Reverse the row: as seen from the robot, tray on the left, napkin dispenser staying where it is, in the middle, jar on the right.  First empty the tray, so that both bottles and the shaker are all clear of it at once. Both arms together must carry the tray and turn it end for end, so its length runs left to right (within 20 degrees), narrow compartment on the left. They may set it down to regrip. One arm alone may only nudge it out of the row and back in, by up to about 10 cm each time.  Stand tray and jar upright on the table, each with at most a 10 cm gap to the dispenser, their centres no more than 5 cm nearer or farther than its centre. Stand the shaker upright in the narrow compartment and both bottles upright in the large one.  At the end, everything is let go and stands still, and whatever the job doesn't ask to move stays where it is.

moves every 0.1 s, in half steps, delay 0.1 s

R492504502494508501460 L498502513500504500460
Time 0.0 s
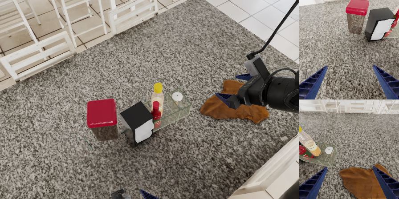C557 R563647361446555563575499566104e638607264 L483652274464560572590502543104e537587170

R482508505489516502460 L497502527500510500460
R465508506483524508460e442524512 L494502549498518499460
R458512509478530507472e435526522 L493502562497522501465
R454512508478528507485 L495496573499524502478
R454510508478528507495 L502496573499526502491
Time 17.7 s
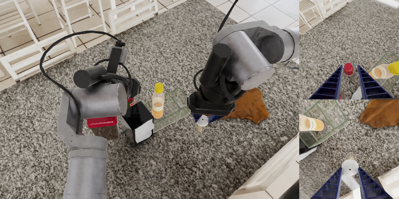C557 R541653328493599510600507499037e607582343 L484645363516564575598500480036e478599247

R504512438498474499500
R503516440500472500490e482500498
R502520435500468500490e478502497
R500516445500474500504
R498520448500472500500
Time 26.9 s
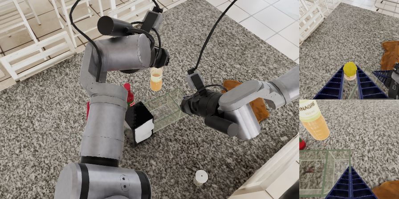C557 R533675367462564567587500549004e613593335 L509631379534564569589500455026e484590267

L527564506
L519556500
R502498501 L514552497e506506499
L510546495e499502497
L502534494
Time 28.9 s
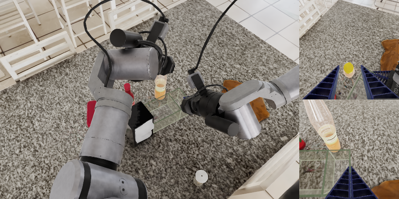C557 R533675367463564567587500549004e613593335 L513637377535564569589500455049e482589265

L497488498
L499492497
hold
hold
hold
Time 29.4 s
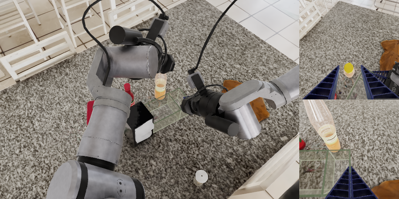C557 R533675367463564567587500549004e613593335 L513635377535564569589500455049e482589265

hold
R504500498 L503508481495506504481
R508500495 L507514464490512508481
R511500490 L510522444488516511489
R512502489 L512524434487518513500
R510502492 L511522443488516511500
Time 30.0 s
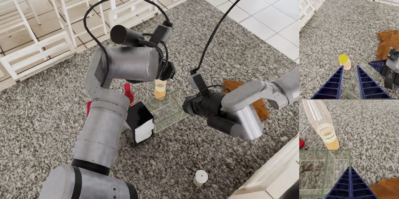C557 R535675366463564567587499549004e614593335 L513638369536571561585502448031e479588263

R510502492 L510522444488516511500
R514500490 L507528435487516513500
R514500490 L508528436487516513500
R514502490 L509530439487516513500
R514502490 L508534436487518513500
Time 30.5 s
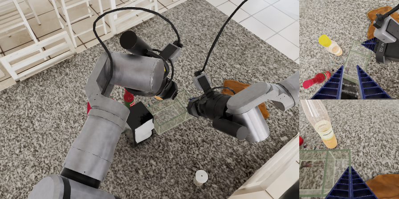C557 R538675365463564567587499549004e617593335 L515644353535581547577504436031e475588259

R511502490 L507532442488516511500
R512500489 L511536447487518513500
R515500488 L513542447483520515500
R511502490 L511532462488516511500
R510502492 L515530474489514510500
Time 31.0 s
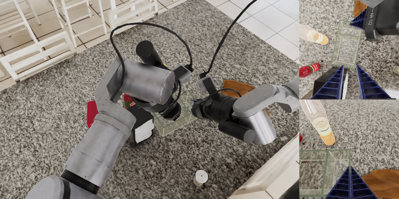C557 R542675363463564567587499549004e620593335 L517653339531590532566504425031e474588258

R513502492 L515536474487516513500
R513500492 L517536478488516511500
R507500493 L509522487493508507500e517508511
R504502493 L507518493494506506500
R504502493 L512518496494508506500
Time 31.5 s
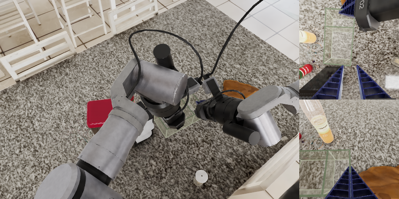C557 R544675362463564567587499549004e622593335 L519660334526594521557503418031e478588262

R506500494 L511518498494508506500
R506500494 L509516497495506504500
R503502495 L508514495495504504500
R503502495 L508512495495506504500
R503500495 L508512498495506504500
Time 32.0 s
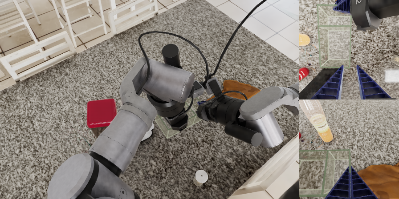C557 R546675361463564567587499549004e623592335 L521663333523596515552501415031e482589265

R503500495 L507512497495504504500
R501502496 L507510497
R501502496 L503506499
hold
hold
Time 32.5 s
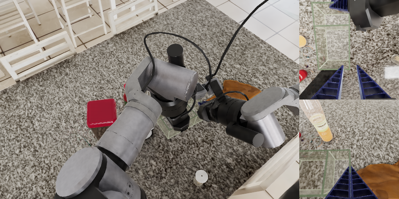C557 R546675361463564567587499549004e623592335 L522665333521597512551500414031e484589267

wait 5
L500526500500502500500
L500548500
L499538494
L498530496
L500534500
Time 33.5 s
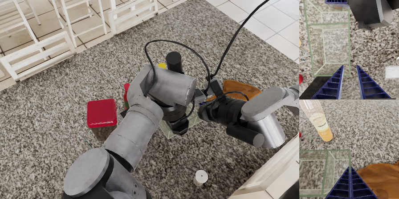C557 R546675361463564567587500549004e623593335 L523672333521597512549500413031e486590267

L498528496
L498512496500500500469
L498504499500500500469
L501500498500500500483
hold
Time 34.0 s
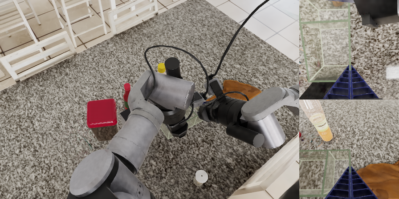C557 R546675361463564567587500549003e624592335 L523676333521597512549500413003e487591267

R500488500 L498488499
R500476500 L498476499e487484506
R499464504 L498466503e484480506
R498460506 L497460505
R498474503 L498474503
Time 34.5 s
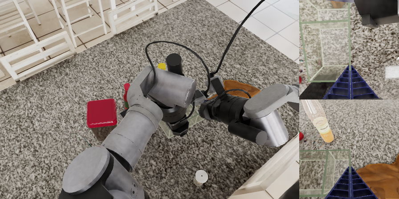C557 R546671360463565566587500549004e624591336 L523672333521597512549500413003e485589267

R497490505 L498490503
R499498504
R499498504
R499498504
R499498504
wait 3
R504490498500492500498 L511490490500492500498
R504480493500482500498 L523480479500484500498
R500474481500472500498 L531474460500474500498
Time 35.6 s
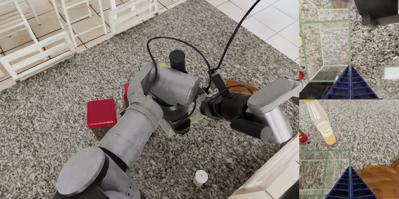C557 R546667360459564565585500553004e626588338 L524668332520597513553500415003e483589266

R493472471500466500498 L531472446500468500498
R483474460500464500498 L523474436498466499497
R472478455500462500498 L515478433498466499497
R462484449501462498498 L507486431500466500497
R456490447501464498498 L500490431500466500497
